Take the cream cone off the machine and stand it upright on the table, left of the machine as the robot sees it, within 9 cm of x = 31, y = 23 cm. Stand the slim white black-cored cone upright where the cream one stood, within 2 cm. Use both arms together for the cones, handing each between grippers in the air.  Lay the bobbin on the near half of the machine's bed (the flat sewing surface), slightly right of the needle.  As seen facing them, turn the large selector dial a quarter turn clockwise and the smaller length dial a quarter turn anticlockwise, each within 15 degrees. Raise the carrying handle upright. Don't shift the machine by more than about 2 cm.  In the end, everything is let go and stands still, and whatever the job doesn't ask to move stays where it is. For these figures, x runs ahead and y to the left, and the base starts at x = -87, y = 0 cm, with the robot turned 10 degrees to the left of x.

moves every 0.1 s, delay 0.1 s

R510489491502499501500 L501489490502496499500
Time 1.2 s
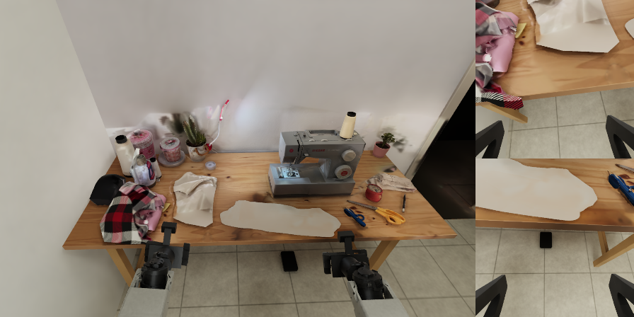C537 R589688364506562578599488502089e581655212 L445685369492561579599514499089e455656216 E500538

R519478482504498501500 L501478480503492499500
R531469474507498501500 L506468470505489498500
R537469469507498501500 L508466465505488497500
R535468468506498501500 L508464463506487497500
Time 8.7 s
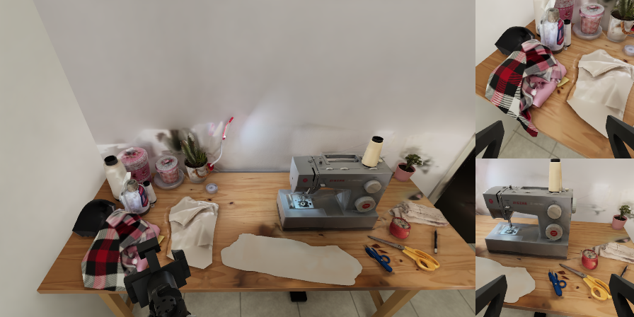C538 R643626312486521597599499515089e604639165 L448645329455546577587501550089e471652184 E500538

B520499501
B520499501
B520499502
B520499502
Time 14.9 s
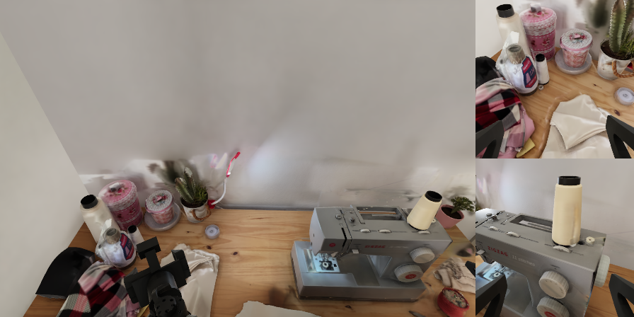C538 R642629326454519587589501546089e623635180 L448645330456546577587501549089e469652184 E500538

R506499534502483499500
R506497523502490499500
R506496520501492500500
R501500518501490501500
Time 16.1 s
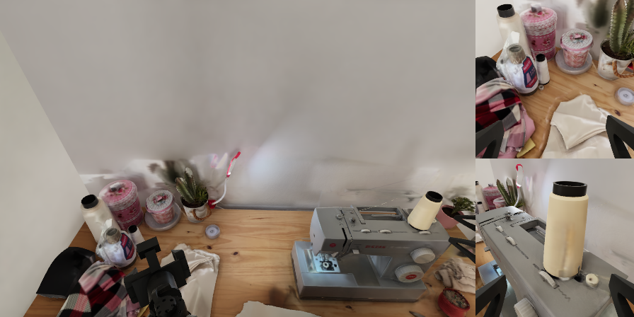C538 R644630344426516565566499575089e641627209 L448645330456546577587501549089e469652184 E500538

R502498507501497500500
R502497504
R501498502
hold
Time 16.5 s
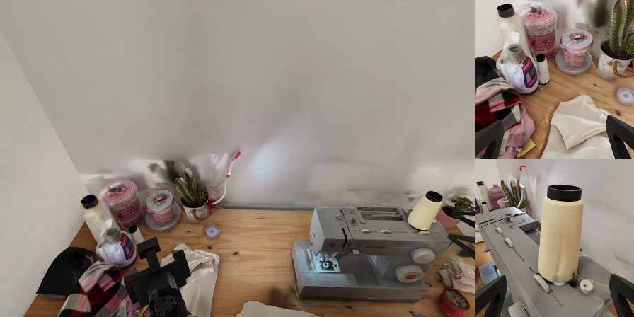C538 R644630346424516563564499577089e642626213 L448645330456546577587501549089e469652184 E500538

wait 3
R490503509500500500488
R480506519500500500488
R475506523500500500491
R477503522
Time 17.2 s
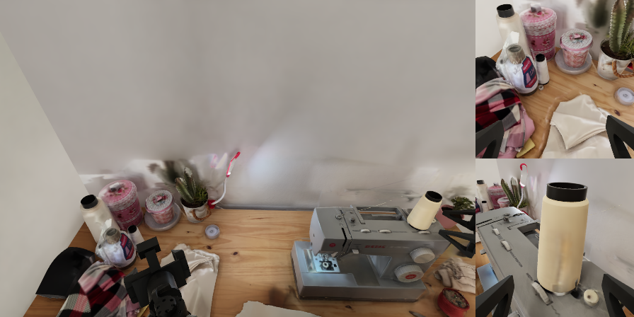C538 R637632352423516562563498578076e641628216 L448645330456546577587501549089e469652184 E500538

R481503518
R484503515
R491502509500501500460
R497501504499501500460
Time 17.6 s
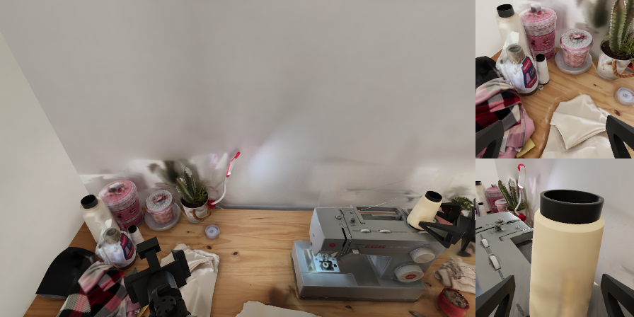C538 R631633357423516562563498578061e639629220 L448645330456546577587501549089e469652184 E500538

R500501501499501500475
R500501500500500500486
R500502500500500500486
R500501500500500500486
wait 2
R500486499
R499471499
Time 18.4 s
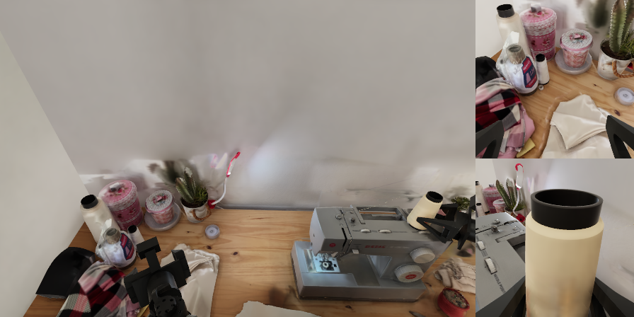C538 R632631358424517563564500577050e639629220 L448645330456546577587501549089e469652184 E500538

R500470500
R489475493 L508498499500504500500
R478479487 L515495497499508500500
R472483483 L517493497499510500500
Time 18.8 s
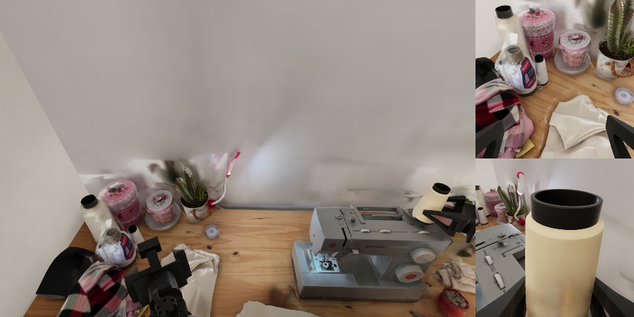C538 R627620355424517563564498577050e639629217 L452643330461546580590501543089e466652183 E500538

R470494481499501501490 L517494496499511501500
R468500481 L520493496499512501500
R464503478 L521493495499513500500
R478502486 L512495497499508500500
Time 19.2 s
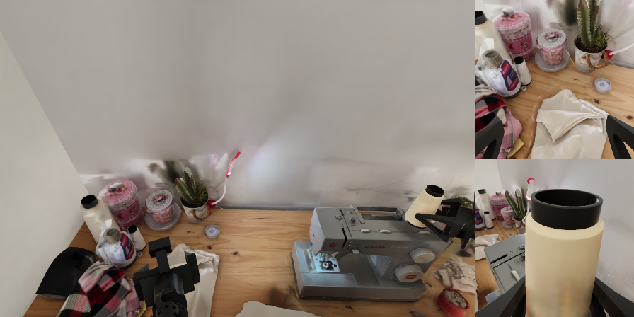C538 R614620347424517563564499577050e636632209 L459640329474547585596502528089e459651181 E500538

R479500486 L513495497499508501500e477499500
R475498485 L519494497499510500500e471499502
R467497480501501500490 L522492496499513501500
R477501486 L510494498499508502500
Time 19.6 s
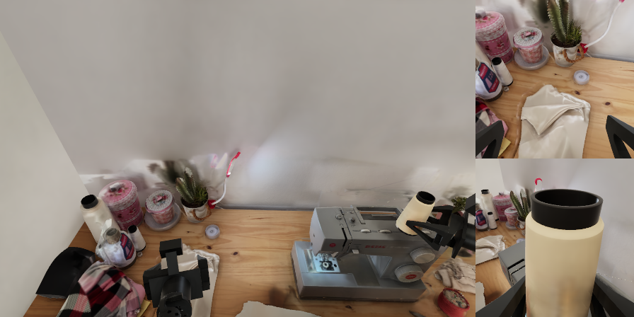C538 R605619342425517564565498576050e632634202 L467639327485548586599503515089e451651181 E500538

R478502486 L512493498499508501495
R475501484 L519493498499510500495
R468497480 L524491497499513499500e466497510
R477500486 L512494498500508500500e467497510
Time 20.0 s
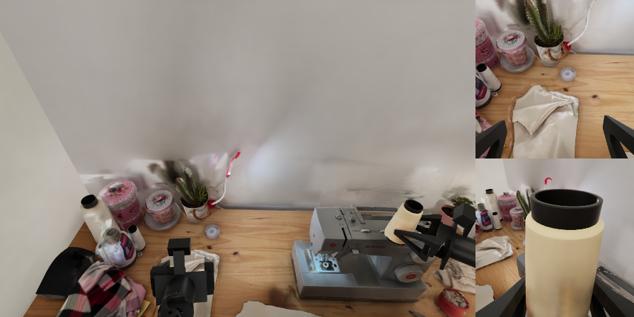C538 R597619337425517564565498576050e629636197 L474637326497550586600501502084e444650183 E500538

R478502488500501501490 L510493498500508502500
R473502487 L515492498500510502500
R465500483 L521490497499512501500
R476502487 L514493498499508500500e470496516
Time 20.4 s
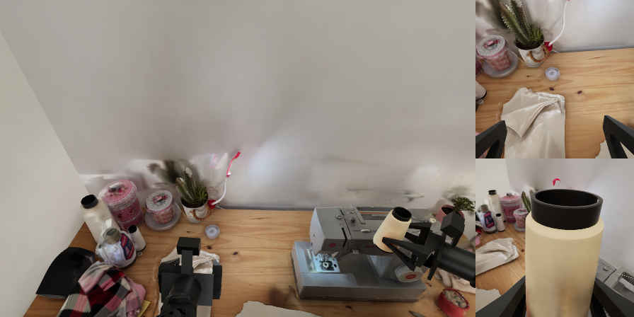C538 R586620332426517565566498575050e624638192 L480635324508551586599503489084e433649187 E500538

R477504491500501501490 L512493499500508500500e465494519
R473504492 L516492498500511501500
R466504489 L519490498500513502500
R474501490 L513492499500508501500e473493521
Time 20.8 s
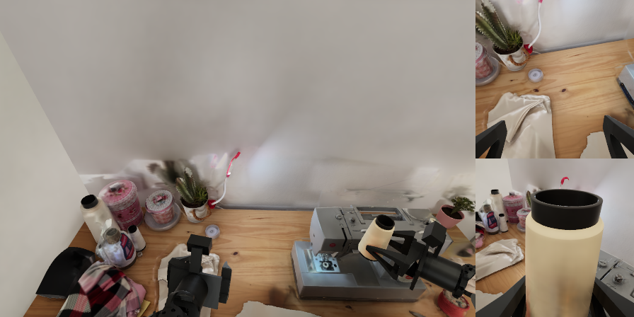C538 R573623327426516565566499575050e619640187 L488632323521552583596503474084e420647195 E500538

R478504494 L514493498499508500500e468490524
R474507497 L514492498500510502500
R464508495 L519489498500512501500
R474503495 L513492499500508500500
